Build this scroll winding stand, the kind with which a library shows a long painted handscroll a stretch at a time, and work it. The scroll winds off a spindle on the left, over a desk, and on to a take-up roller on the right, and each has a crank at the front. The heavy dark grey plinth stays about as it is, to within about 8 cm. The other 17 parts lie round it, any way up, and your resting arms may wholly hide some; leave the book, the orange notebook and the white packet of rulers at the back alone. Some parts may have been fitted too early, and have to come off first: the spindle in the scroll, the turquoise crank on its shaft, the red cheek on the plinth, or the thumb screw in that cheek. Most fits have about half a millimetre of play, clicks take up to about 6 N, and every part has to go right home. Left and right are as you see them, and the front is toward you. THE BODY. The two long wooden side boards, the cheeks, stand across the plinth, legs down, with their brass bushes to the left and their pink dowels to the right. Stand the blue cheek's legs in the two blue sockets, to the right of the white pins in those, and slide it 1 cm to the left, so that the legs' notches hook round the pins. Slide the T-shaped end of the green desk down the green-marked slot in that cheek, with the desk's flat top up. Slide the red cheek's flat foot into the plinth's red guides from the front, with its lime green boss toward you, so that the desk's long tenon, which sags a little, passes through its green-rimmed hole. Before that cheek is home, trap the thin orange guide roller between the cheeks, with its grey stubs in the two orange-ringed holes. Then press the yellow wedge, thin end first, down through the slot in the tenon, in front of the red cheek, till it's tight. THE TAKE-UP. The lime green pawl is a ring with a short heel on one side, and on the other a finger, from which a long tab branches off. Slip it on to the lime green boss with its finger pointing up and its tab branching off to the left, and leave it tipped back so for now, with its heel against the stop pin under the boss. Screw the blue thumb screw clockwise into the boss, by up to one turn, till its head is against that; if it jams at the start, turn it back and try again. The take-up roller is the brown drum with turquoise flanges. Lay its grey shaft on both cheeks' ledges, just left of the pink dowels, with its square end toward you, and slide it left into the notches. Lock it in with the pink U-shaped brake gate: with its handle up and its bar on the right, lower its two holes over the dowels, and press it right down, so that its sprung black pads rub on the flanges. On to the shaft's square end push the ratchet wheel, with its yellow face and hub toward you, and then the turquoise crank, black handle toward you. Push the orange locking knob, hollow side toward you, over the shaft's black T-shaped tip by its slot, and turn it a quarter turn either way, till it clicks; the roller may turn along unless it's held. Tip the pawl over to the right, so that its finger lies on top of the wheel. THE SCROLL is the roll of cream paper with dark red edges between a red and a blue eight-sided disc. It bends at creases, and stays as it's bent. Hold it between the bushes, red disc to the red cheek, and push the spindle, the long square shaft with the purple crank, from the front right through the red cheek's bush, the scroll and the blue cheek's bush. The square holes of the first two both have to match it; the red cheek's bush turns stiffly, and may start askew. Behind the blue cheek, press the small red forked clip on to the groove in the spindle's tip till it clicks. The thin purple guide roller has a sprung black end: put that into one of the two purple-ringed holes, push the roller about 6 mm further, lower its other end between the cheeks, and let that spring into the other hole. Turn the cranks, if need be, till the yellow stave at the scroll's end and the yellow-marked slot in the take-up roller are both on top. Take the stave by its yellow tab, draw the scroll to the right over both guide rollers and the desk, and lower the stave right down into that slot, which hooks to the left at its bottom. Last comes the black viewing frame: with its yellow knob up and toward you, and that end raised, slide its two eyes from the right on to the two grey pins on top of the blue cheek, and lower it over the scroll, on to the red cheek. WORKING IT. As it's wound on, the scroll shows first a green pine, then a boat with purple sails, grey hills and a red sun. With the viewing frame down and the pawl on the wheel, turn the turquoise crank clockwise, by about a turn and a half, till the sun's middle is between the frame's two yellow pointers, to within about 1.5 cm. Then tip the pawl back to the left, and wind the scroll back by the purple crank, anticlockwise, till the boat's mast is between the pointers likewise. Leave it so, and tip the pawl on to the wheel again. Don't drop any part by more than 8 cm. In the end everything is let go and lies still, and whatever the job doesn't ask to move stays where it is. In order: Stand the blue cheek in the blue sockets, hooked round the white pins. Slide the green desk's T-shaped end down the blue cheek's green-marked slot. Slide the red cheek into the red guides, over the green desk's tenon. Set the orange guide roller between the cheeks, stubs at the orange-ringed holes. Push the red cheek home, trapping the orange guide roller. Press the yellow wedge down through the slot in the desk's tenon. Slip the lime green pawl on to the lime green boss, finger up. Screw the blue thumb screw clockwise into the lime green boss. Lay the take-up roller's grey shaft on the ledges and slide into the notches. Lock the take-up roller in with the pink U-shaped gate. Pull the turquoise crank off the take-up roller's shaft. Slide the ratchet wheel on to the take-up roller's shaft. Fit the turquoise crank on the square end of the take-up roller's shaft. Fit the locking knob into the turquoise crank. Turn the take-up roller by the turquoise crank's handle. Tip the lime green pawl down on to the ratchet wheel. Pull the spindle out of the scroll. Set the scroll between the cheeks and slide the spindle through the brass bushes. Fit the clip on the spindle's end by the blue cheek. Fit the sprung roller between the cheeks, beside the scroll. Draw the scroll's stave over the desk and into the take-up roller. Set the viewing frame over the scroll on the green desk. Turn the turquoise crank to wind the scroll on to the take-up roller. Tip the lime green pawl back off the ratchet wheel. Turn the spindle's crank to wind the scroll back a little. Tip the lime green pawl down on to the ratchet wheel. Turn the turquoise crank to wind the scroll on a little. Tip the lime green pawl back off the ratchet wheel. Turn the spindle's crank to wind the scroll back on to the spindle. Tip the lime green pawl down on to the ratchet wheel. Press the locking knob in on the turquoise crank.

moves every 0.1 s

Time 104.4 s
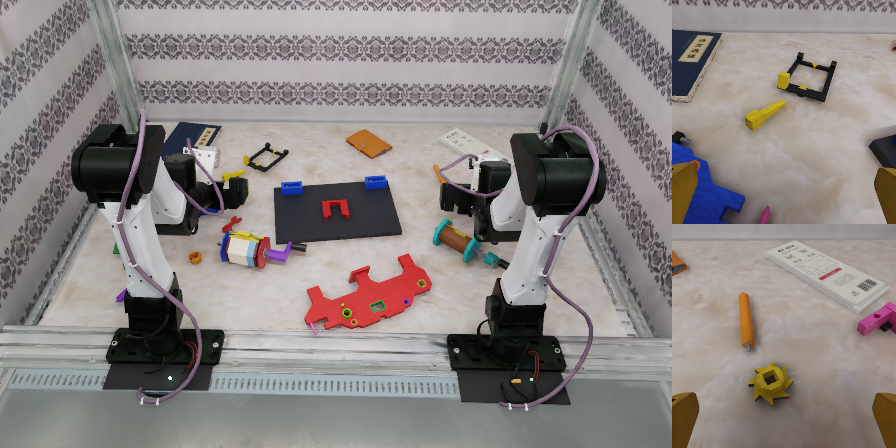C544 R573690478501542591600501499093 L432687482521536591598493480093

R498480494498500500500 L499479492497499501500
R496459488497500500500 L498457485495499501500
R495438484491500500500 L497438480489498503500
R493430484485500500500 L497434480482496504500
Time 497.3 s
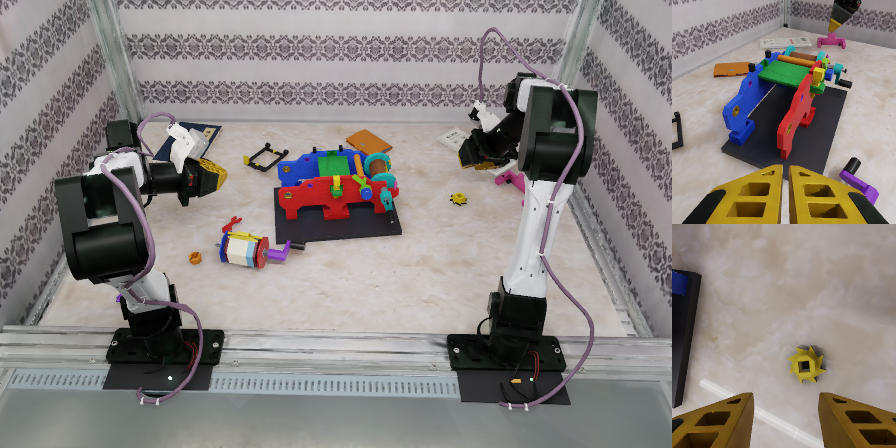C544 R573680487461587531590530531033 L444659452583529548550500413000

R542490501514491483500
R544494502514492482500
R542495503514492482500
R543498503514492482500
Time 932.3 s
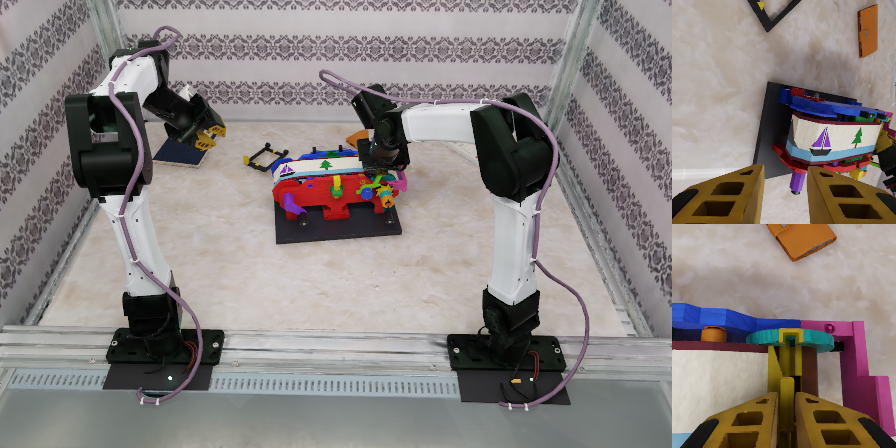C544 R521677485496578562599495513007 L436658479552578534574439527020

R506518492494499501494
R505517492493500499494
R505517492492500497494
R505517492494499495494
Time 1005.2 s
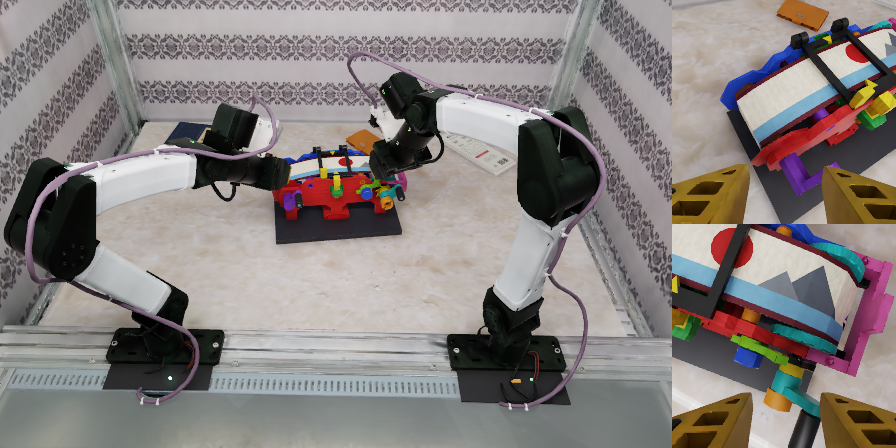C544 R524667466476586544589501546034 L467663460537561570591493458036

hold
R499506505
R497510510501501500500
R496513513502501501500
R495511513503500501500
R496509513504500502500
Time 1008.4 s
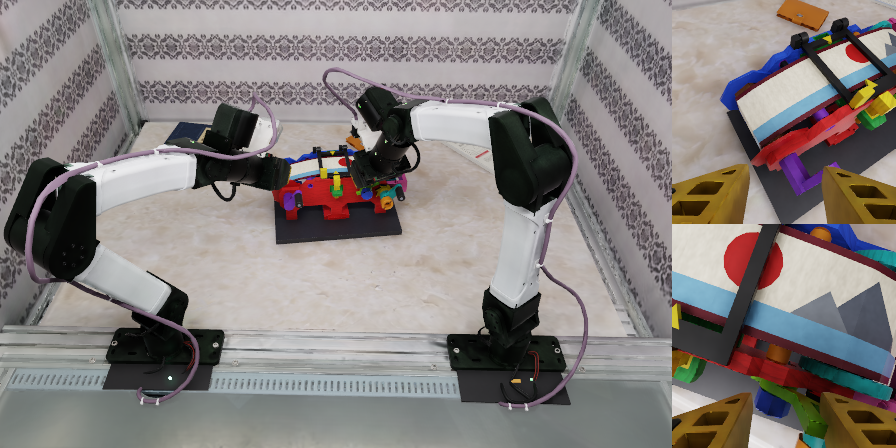C544 R514676469477587544590501544034 L467663460537561570591493458036

R484493498500504498500
R480495497499502499500
R477496496499500499500
R488498489496500498500
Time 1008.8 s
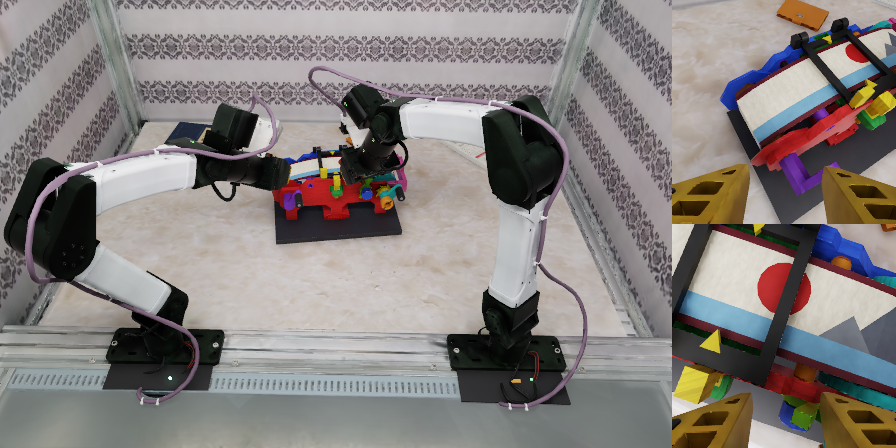C544 R509674470478586546590499544034 L467663460537561570591493458036

R499501482492500497500
R508489480493501497500
R511478478494500498500
R508472482497500500500
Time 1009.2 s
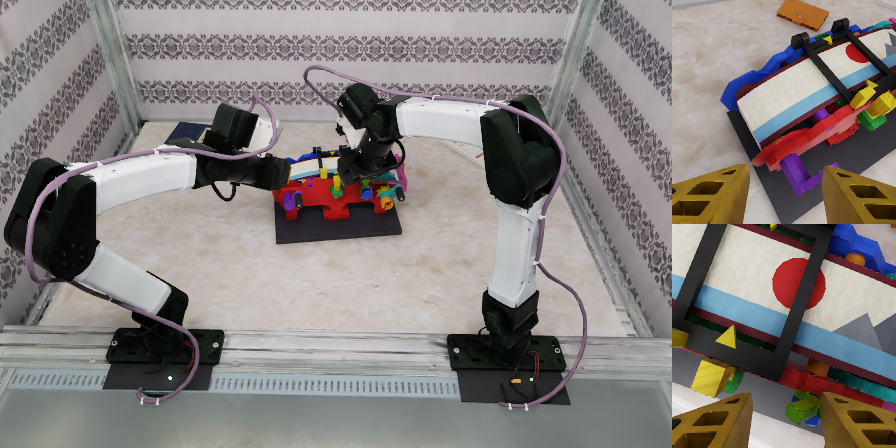C544 R509673467480588543589498545034 L467663460537561570591493458036

R503466488500500503500
R498468494502500505500
R497472496502500505500
R499478494501500504500
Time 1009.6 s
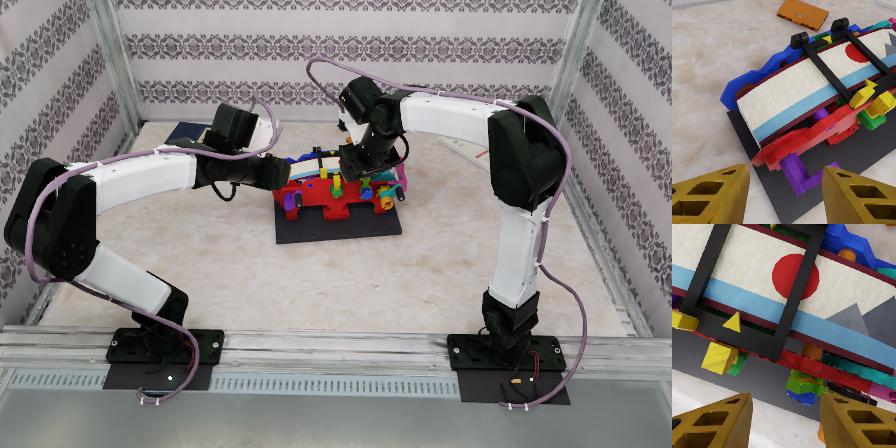C544 R509670466479588543589499545034 L467663460537561570591493458036

R499480494501500503500
R499480495501500503500
R499480495501500503500
R499482496501500503500
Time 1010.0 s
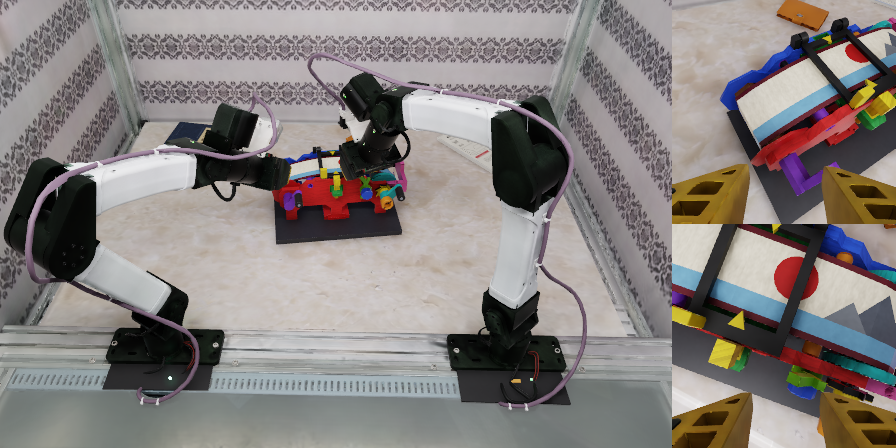C544 R509667466478587543589500546034 L467663460537561570591493458036

R499488497
R499496497
R500502498
R500503499
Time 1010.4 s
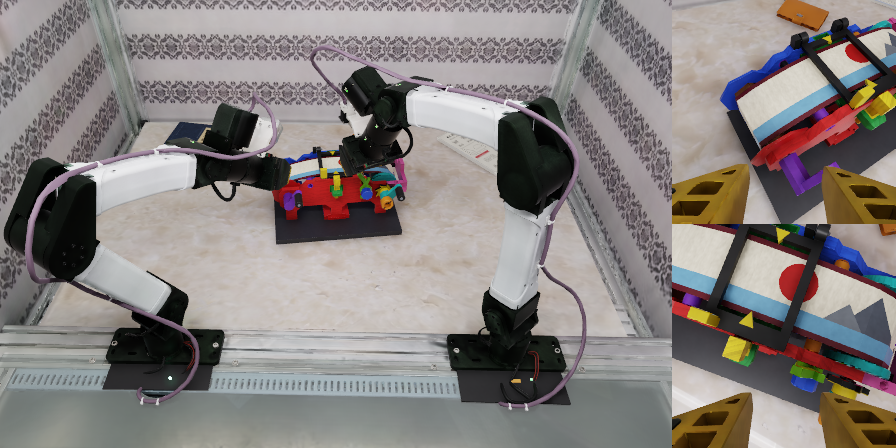C544 R509665465477587544589501546034 L467663460537561570591493458036

R500503501
R500502501
R500502501
R500502501
R500502501
R500502501
R500502501
R499502501
R500502501
R500502501
R500502501
R500502501
R500502501
R500502501
R500502501 L490496489502496500500
L481492478505491500500
R500502501 L478492475505490500500
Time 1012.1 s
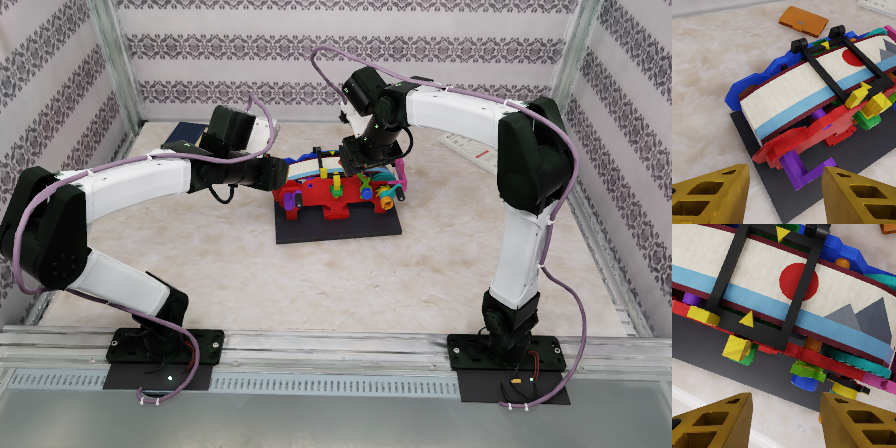C544 R509665465477587544589501546035 L466660457537557574591494460036

R500502501 L479500474505485501500
L483511477504481503500
L489520477504478503500
L489520482506474503500
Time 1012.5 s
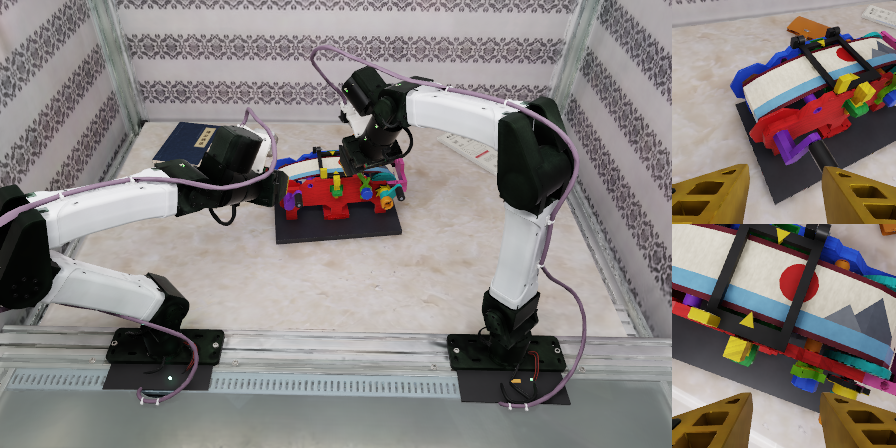C544 R509664465476587544589501546035 L466660448529552580595496468036

L492519489509471502500
L495520493511469501500
L502522498512469501500
L505519502514470499500
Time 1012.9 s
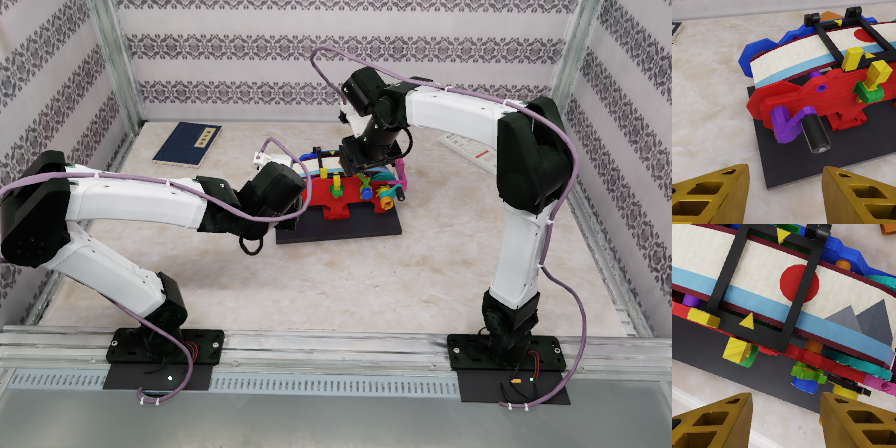C544 R509665465476587544589501546035 L471669443509548587599505487036

L503509505514475497500
L505498508513480494500
L507491510512485492500
L508494509510488494500
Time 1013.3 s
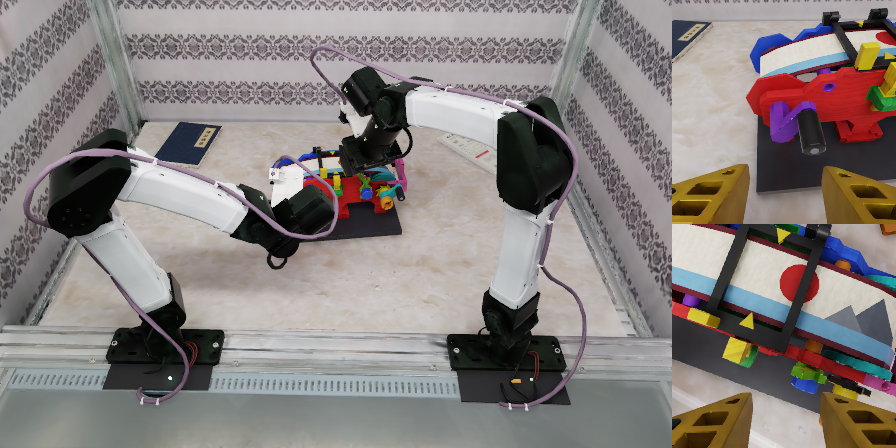C544 R509665465476587544589501546035 L475673444496541591600503503036

L507498507508491497500
L505498505507493499500
L504498504506494499500
L504498504505494499500
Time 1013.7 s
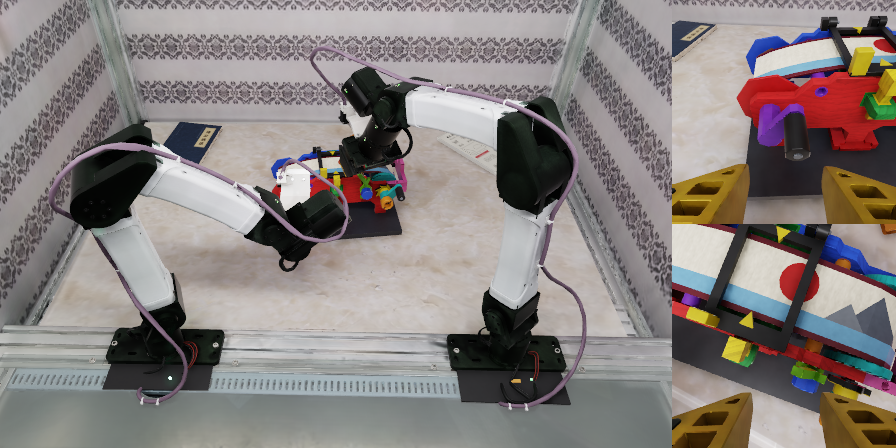C544 R509665465477587544589501546035 L477674445493539592600501508036

L504499504505494500500
L504500504505495501500
L500499502504496502500
L498498502504496502500
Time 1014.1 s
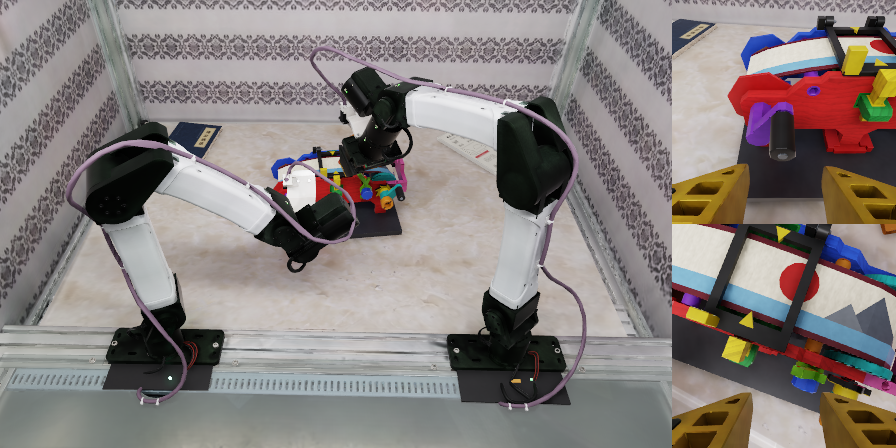C544 R509665465477587544589501546035 L479675446491538592600500510036

L497496501504497501500
L497496501504497502500
L496497501503497503500
L496497501503497503500
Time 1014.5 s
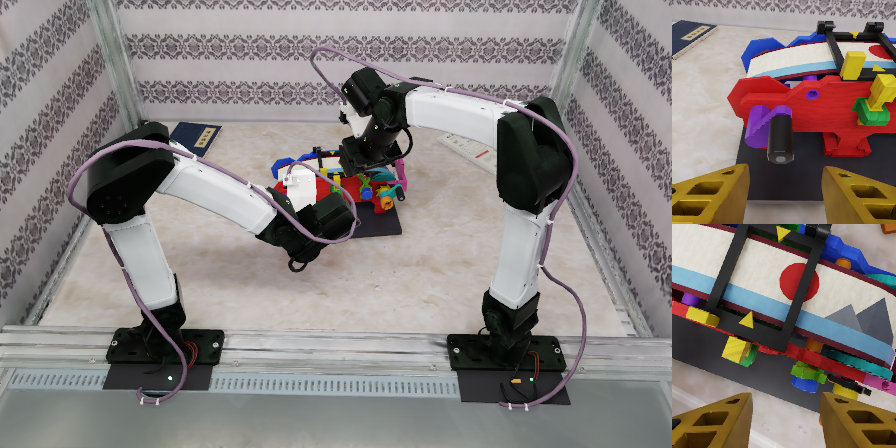C544 R509665465477587544589501546035 L480675446490536593599499511036

L496498501502498503500
L496499500501499503500
L496501499500499503500
L497501499
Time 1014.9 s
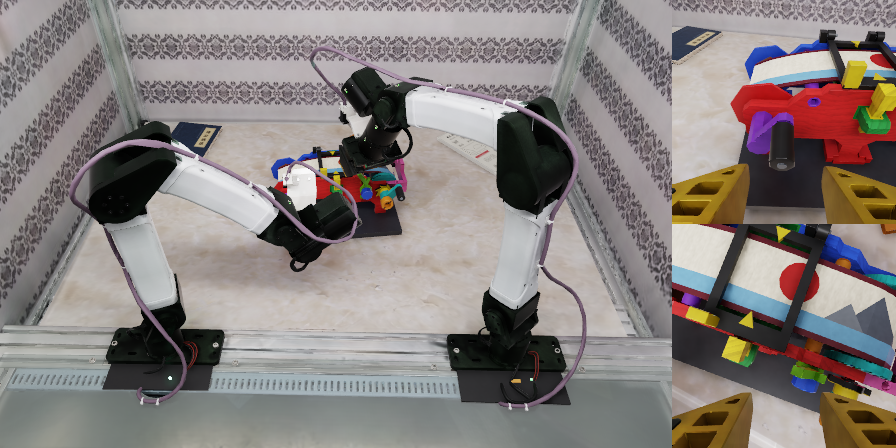C544 R509665465477587544589501546035 L479674447488534593599499513036

L498502499
hold
hold
hold
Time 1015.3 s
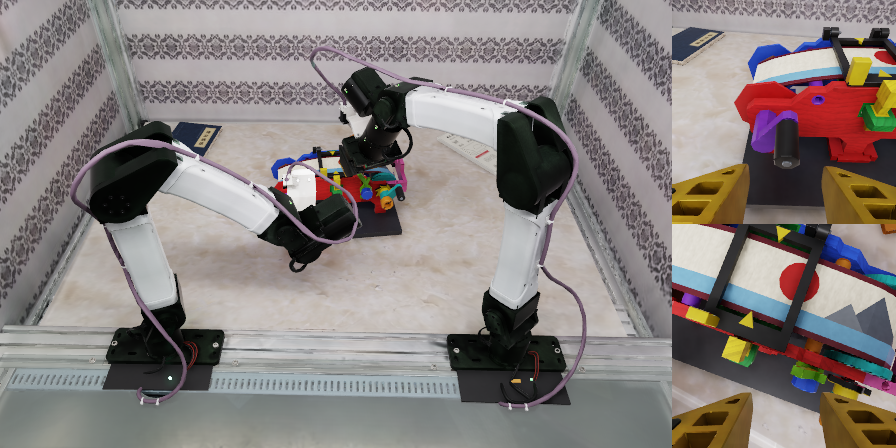C544 R509665465477587544589501546035 L479674447488534593599501513036

hold
hold
L506503507500503499500
L510505513500505498500
L511507514500506498500
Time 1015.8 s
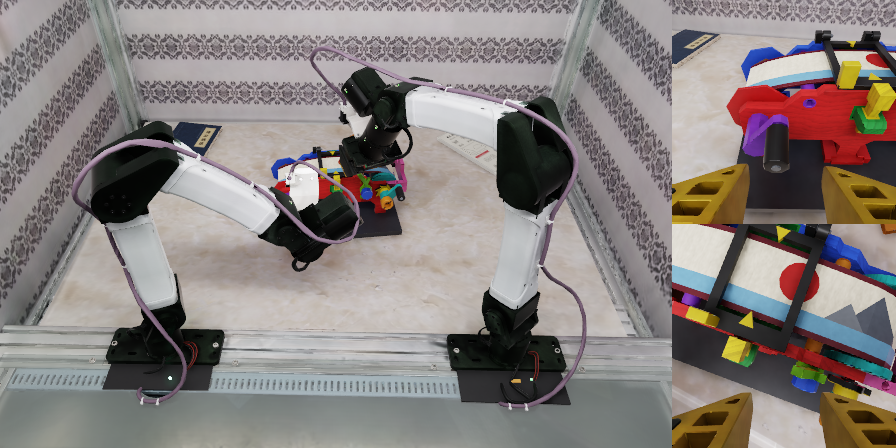C544 R509665465477587544589501546035 L481674448490533594599500511036

L505511515499505499500
L501513514498504500500
L500512513498503500500
L498510511499502500500
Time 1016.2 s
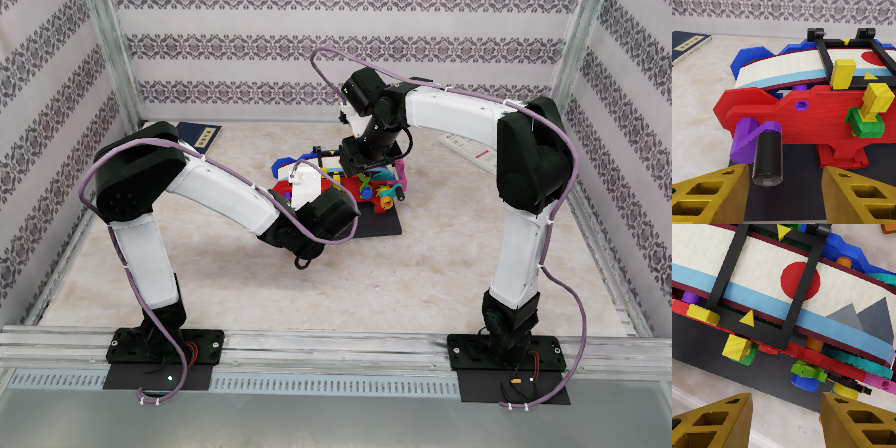C544 R509665465477587544589501546035 L482675451492533594600501509036

L494509511499500499500
L490507510499498499500
L491507507499498499500
L492508505
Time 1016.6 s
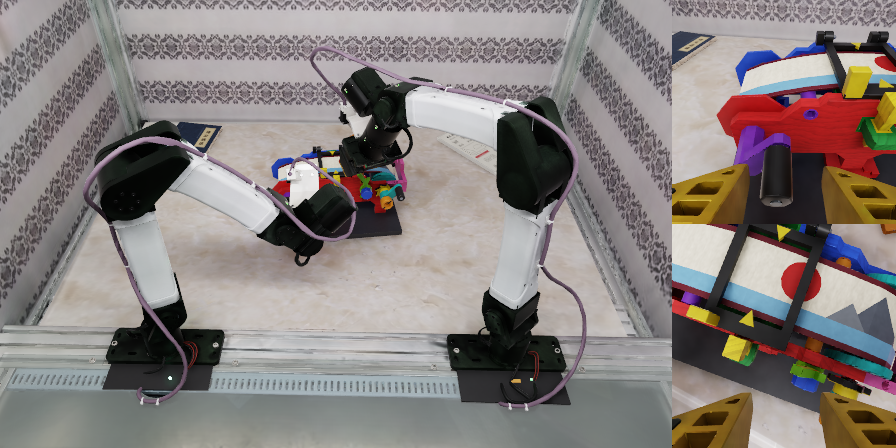C544 R509665465477587544589501546035 L480676453489533594599501511036

L493508504
L494507503
L495507502
L495507502
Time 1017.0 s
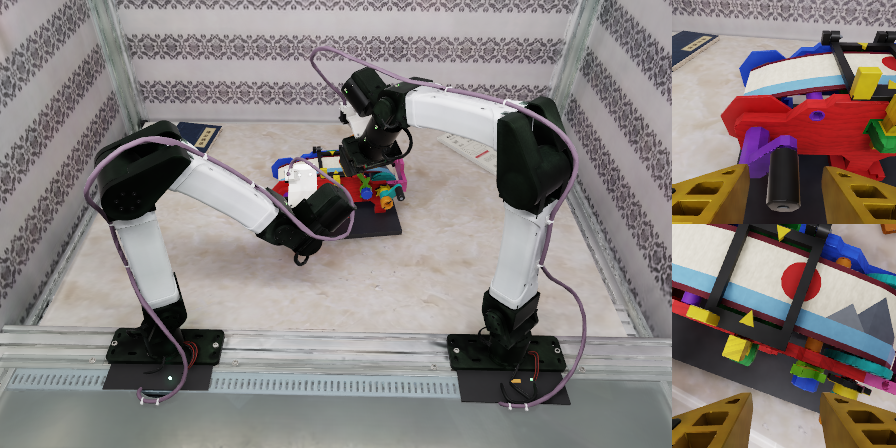C544 R509665465477587544589501546035 L479676454488533594599501512036

L497506502
L500503501
hold
hold
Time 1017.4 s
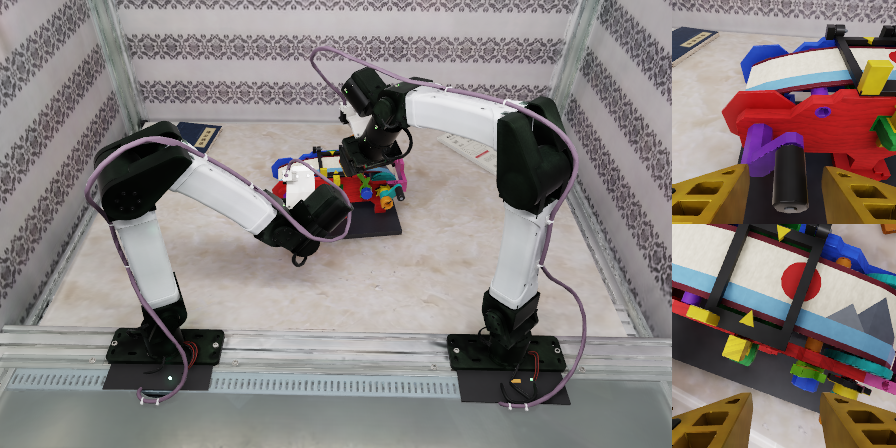C544 R509665465477587544589501546035 L478678454489534593599500512036

hold
hold
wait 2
L499500500500500501495
L499500500500500501495
